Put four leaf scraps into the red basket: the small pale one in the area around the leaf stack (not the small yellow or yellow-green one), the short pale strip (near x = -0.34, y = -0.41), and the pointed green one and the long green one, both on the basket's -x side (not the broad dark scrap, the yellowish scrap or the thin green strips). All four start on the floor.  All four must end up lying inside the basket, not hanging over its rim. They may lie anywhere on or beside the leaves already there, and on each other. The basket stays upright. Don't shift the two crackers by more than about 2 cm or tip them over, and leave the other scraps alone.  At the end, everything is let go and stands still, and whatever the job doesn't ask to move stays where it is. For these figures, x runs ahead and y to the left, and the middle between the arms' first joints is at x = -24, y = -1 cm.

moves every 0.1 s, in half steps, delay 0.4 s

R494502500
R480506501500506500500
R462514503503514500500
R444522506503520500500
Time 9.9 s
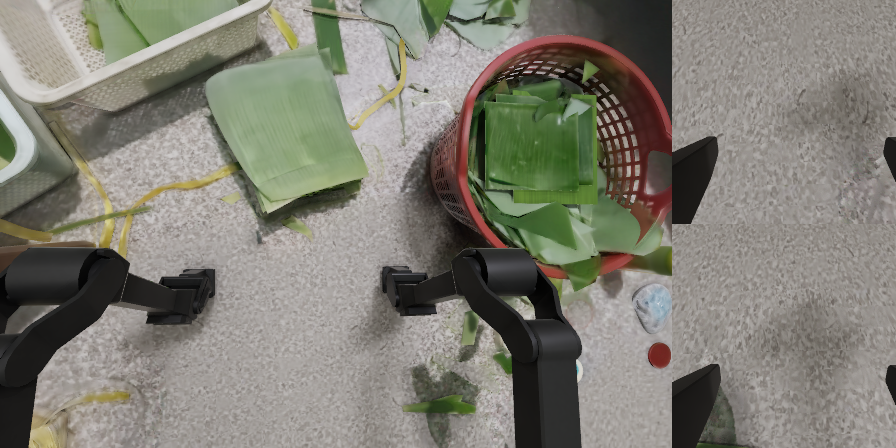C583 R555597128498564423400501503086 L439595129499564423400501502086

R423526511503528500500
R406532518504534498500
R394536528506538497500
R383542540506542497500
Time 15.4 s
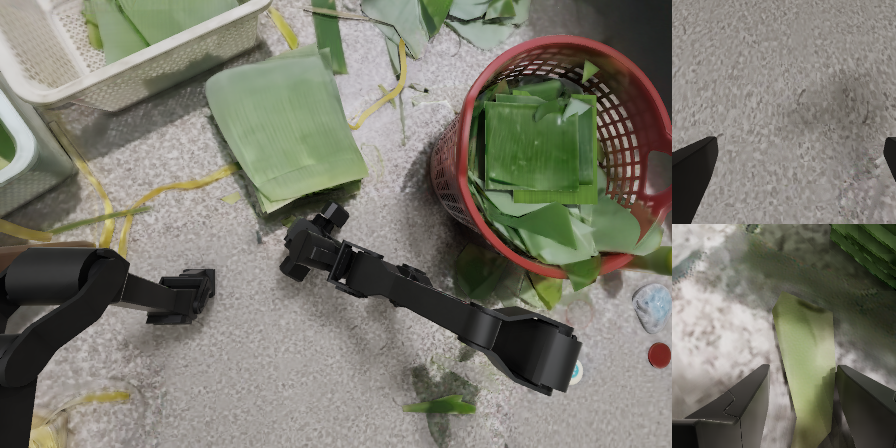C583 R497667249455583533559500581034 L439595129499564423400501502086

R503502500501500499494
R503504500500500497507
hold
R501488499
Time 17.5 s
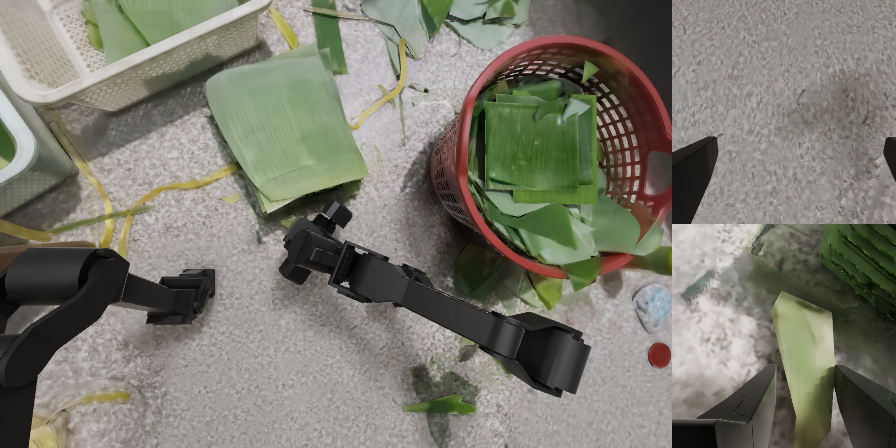C583 R498659249456584533559500581028 L439595129499564423400501502086

R476480470499484501500
R470472459501478501500
R465466447503474503500
R464460435502470504500
R464454424500466503500
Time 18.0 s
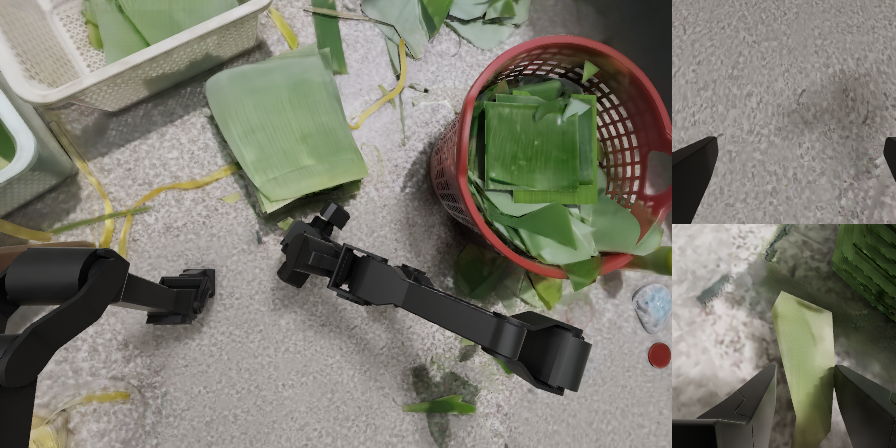C583 R496657247454583531556500583028 L439595129499564423400501502086

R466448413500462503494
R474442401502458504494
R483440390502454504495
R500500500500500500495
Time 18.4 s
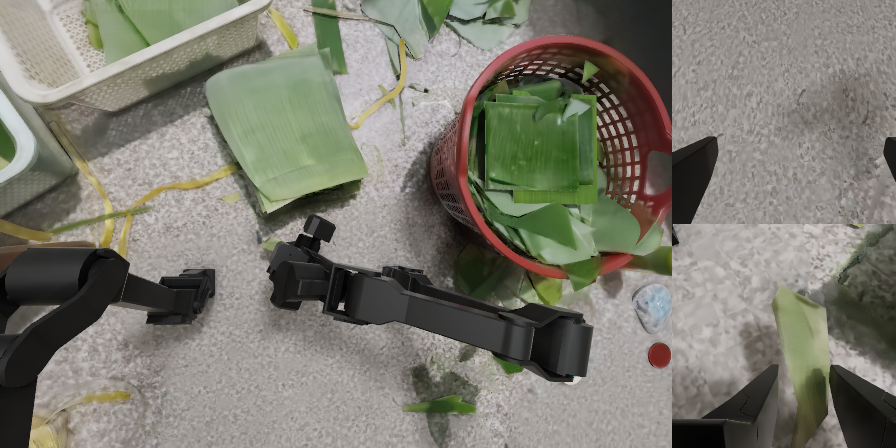C583 R489650236447582523539500592024 L439595129499564423400501502086

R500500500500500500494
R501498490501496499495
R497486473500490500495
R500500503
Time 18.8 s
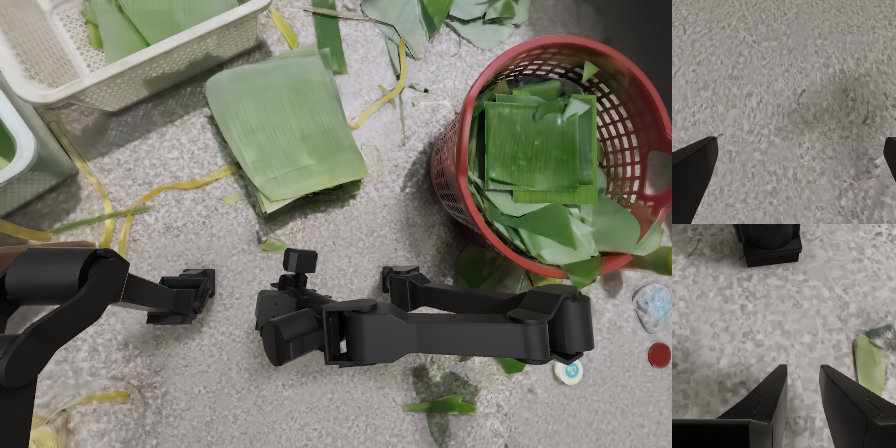C583 R484641219441581508515500599009 L439595129499564423400501502086

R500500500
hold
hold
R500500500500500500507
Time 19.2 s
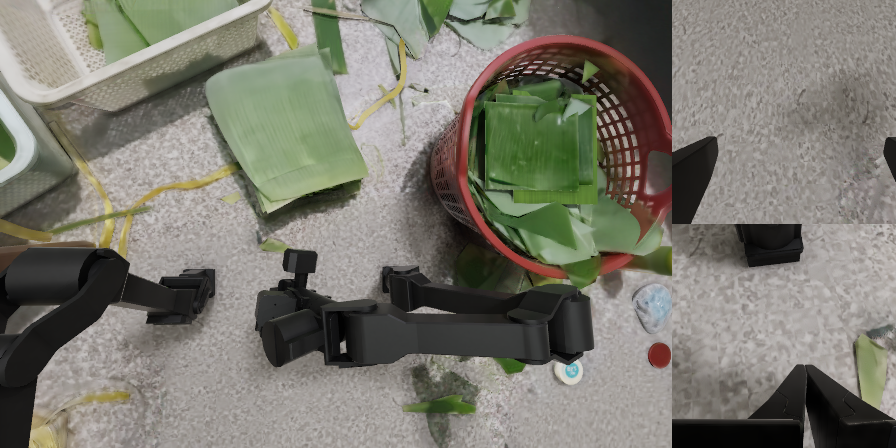C583 R484641218442581509514500599000 L439595129499564423400501502086

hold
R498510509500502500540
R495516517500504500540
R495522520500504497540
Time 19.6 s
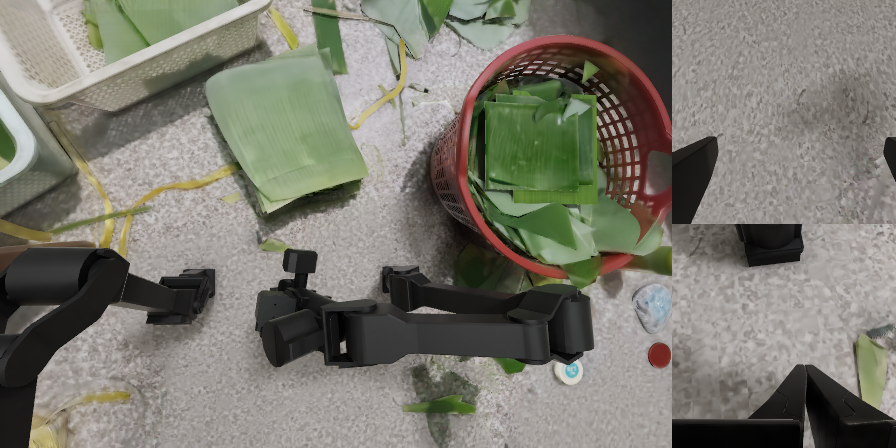C583 R484641218442581509514500599000 L439595129499564423400501502086

R495522520500504497526
R497524521500504497511
R497522519500504500500
R494520519500504500500
R494520519499506499500
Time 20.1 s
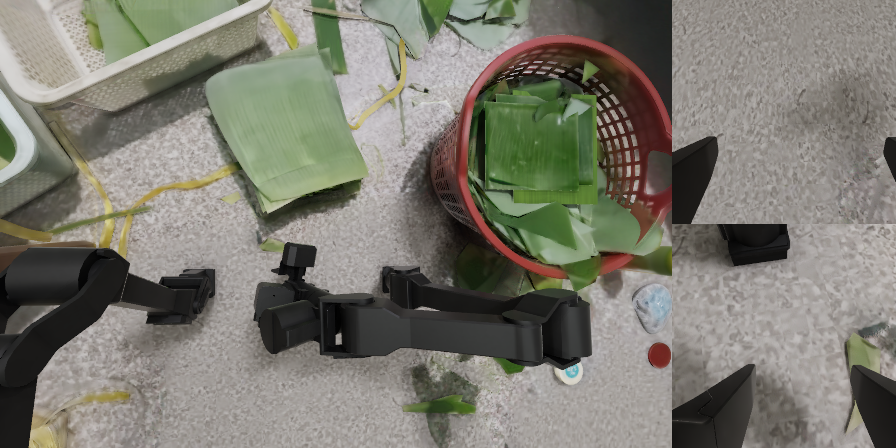C583 R483644222443581510518500598056 L439595129499564423400501502086

R495522520
R497520519500504497500
R497520516501504499500
R495516514
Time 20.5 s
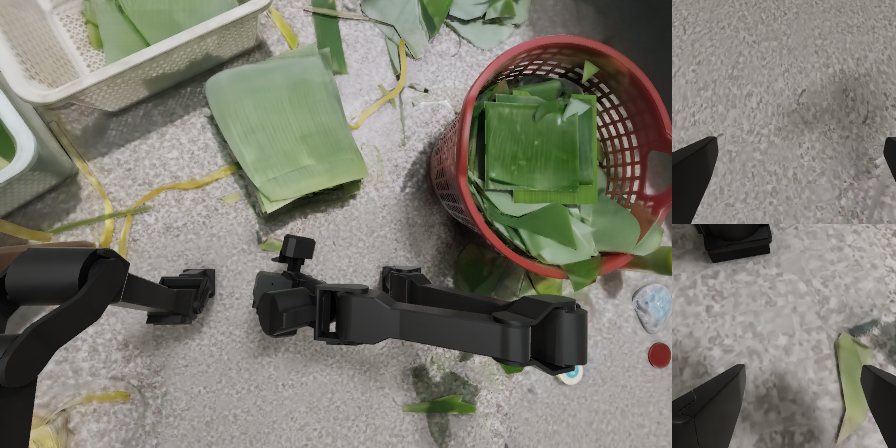C583 R482648226444582512521500598060 L439595129499564423400501502086

R498514514500504500500
R498514511
R499514510500502497500
R498512509
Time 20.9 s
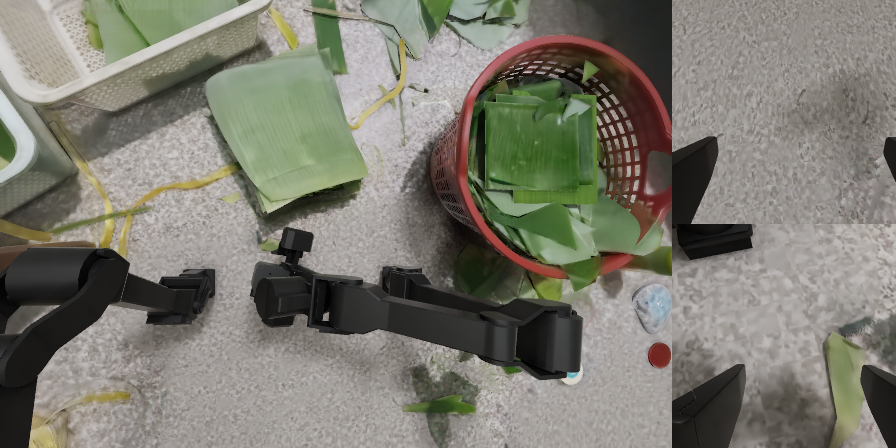C583 R481652229444582513524500597060 L439595129499564423400501502086

R498510509499502499500
R498508509
R499508507500502500500
R499508507
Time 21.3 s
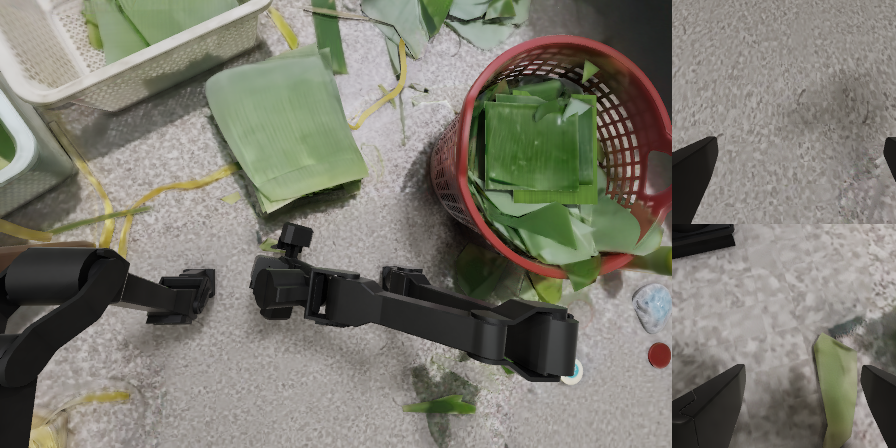C583 R481654231446583514525500597060 L439595129499564423400501502086

R499508507501502499500
R499508507
R499506507500502500500
R497506506
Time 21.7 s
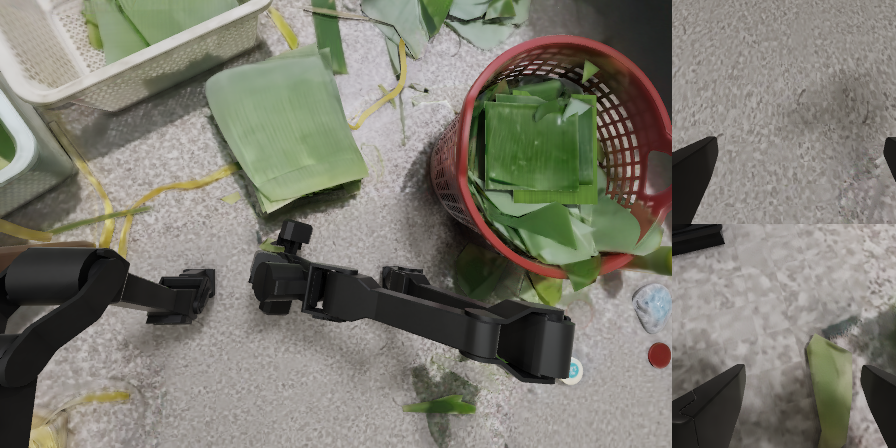C583 R481656233446583514526501596060 L439595129499564423400501502086

R500508506500502500500
R499508507501502499500
R499508507
R497508506499502499500
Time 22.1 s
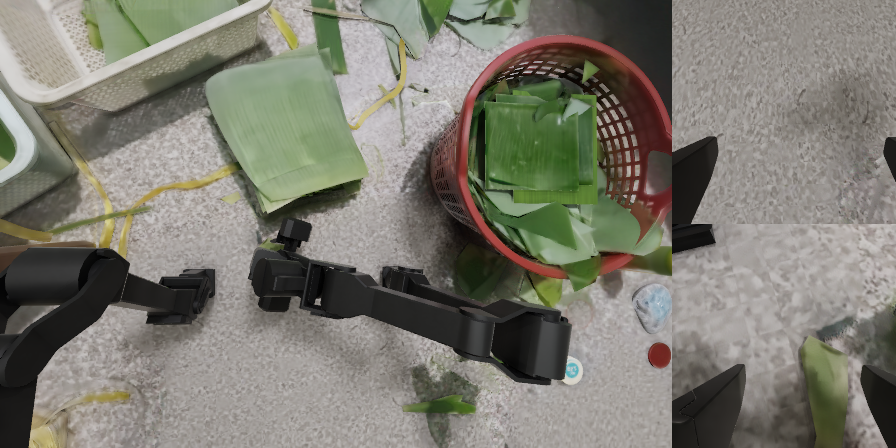C583 R480657234446583515528500596060 L439595129499564423400501502086

R497506506
R500504503
R499500501
hold
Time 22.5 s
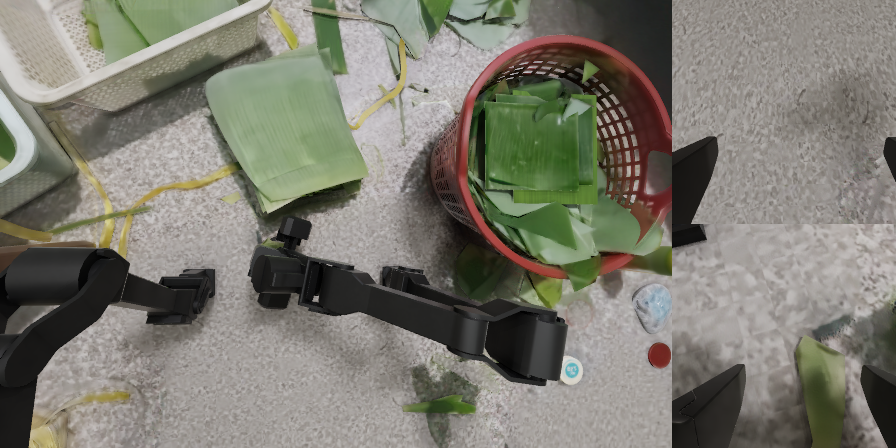C583 R480659236447583516529500596060 L439595129499564423400501502086

hold
hold
hold
R503512500
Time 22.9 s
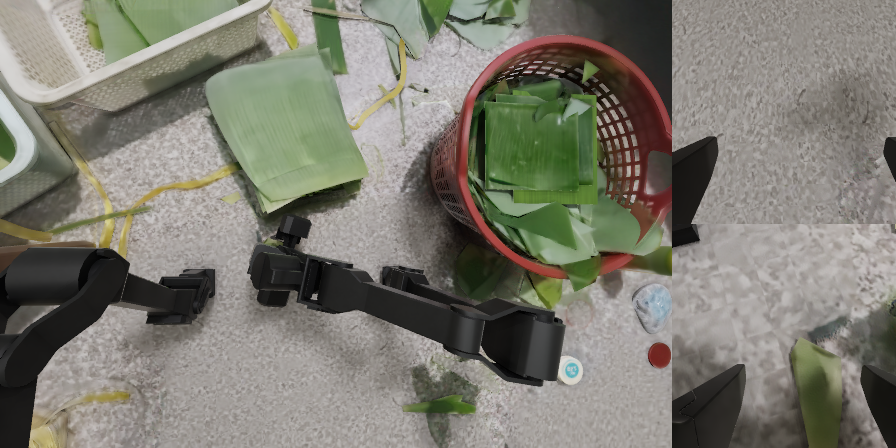C583 R480659236447583516529500596060 L439595129499564423400501502086

R506524500500498500500
R510532501500496500500
R506520500
R502514507
R501516511
R502514510
R500510503
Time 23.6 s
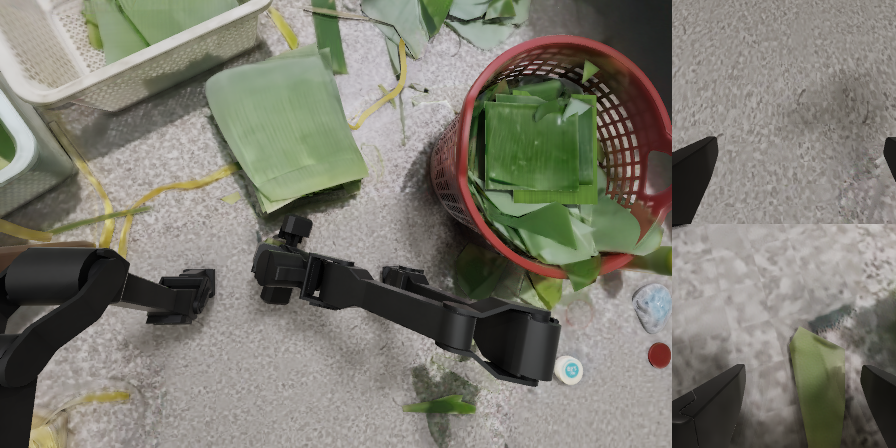C583 R481663236446583515528500596060 L439595129499564423400501502086

R500506500
R501506499
R501506501
R500506500
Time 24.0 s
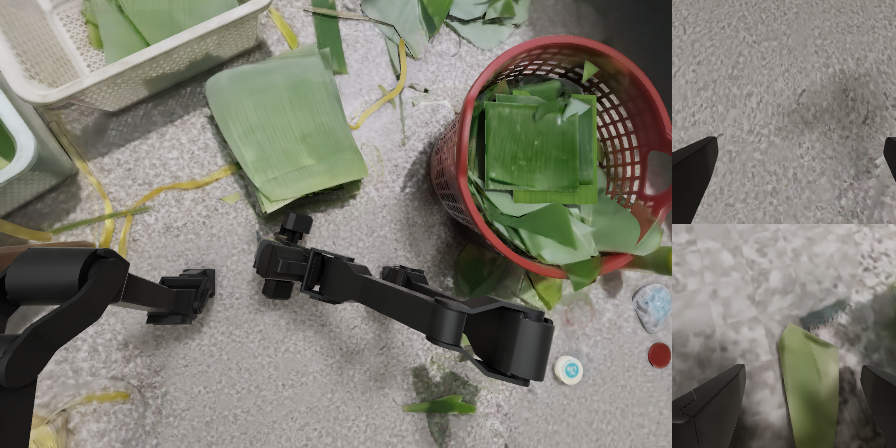C583 R481666238446583515528501596060 L439595129499564423400501502086

R501508499
R501506499
R503504500501500499495
R503504500500500497495
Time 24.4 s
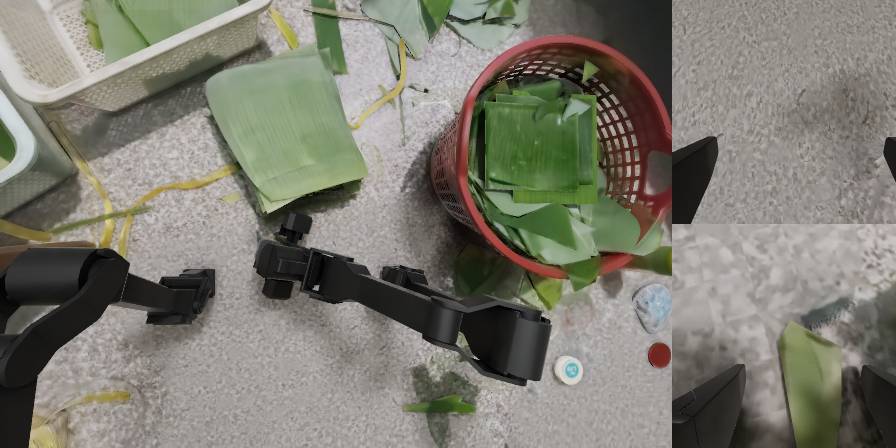C583 R481667238446583515528501596060 L439595129499564423400501502086

R503506500499500499494
R501502499500500500494
R503504497500500500495
R503504497499500499494
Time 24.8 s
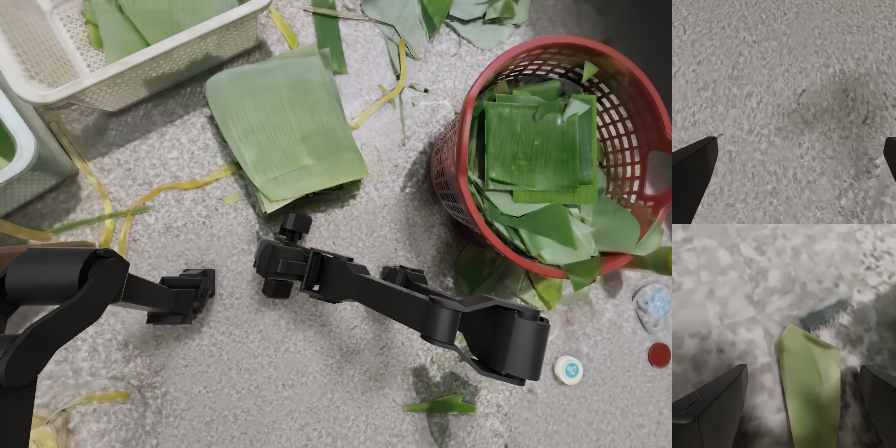C583 R481667238446583516528500596055 L439595129499564423400501502086

R503504500500500497494
R501502499499498499495
R503502497499498499494
R501502499500500500495
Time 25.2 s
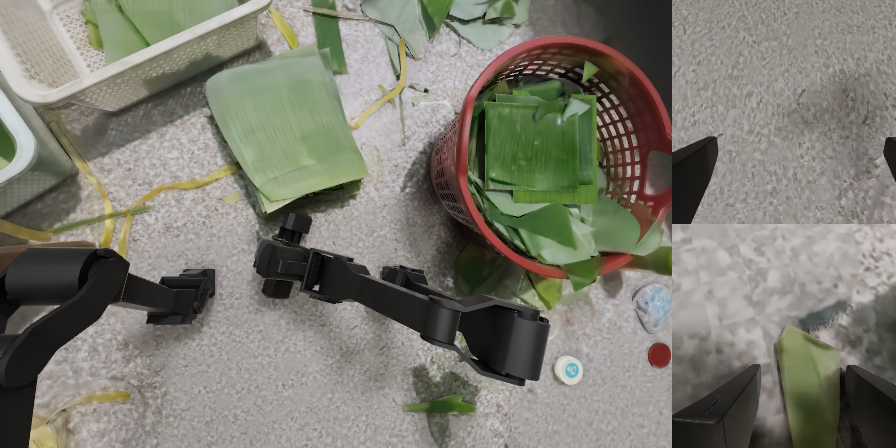C583 R480667238446582516528500596044 L439595129499564423400501502086

R503504500500500500494
R503504497499500499494
R503502500499500499495
R501502499500500500494
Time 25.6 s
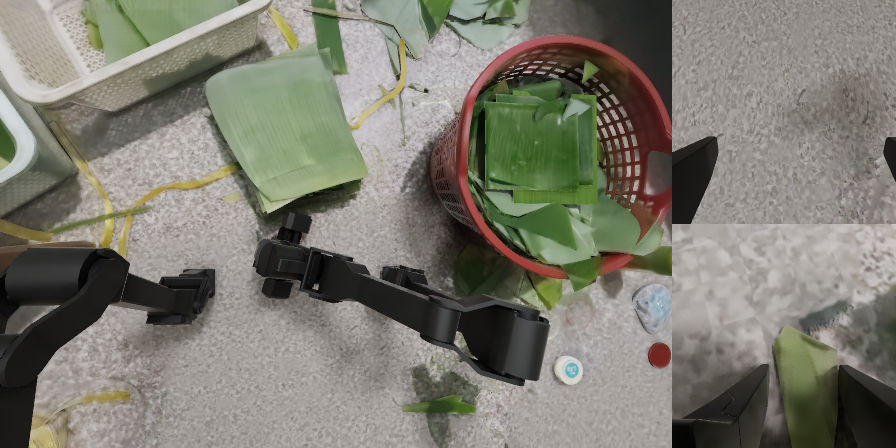C583 R480667238446583515528500596033 L439595129499564423400501502086

R503502500501500499495
R503502500501500499495
R501492496499500499507
R502480491
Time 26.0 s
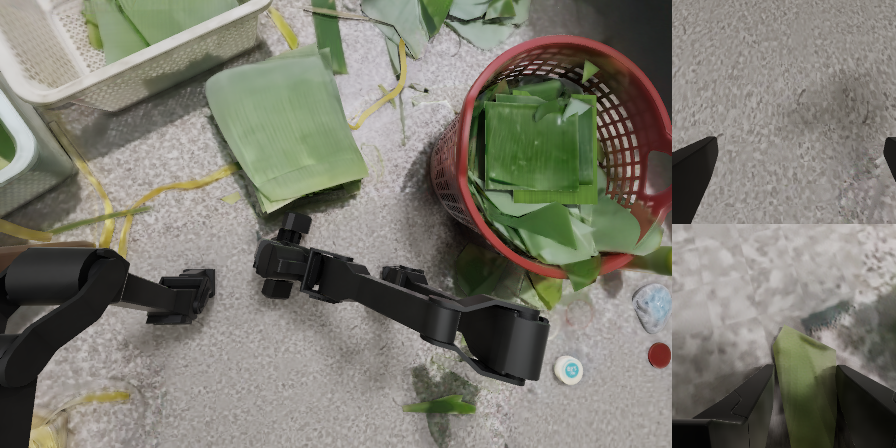C583 R480667238446583515527500596030 L439595129499564423400501502086

R499470489
R495466490
R495466490
R495468490
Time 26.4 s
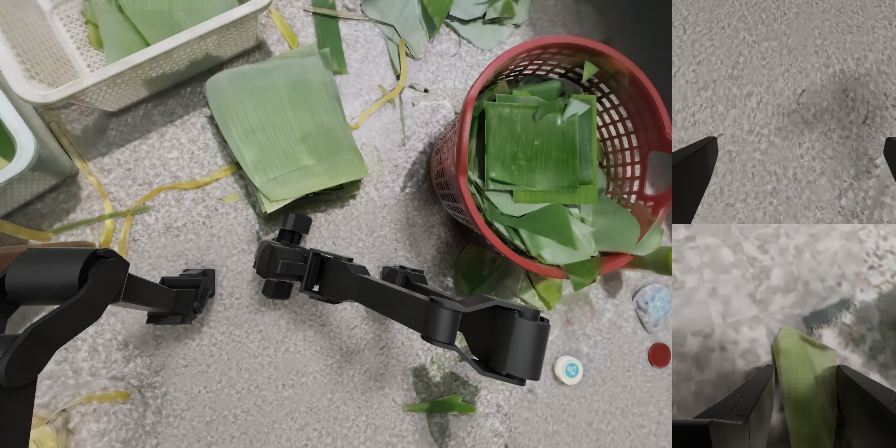C583 R481666237447584515527500596030 L439595129499564423400501502086

R497480494
R496490499
R496494502
R497496503
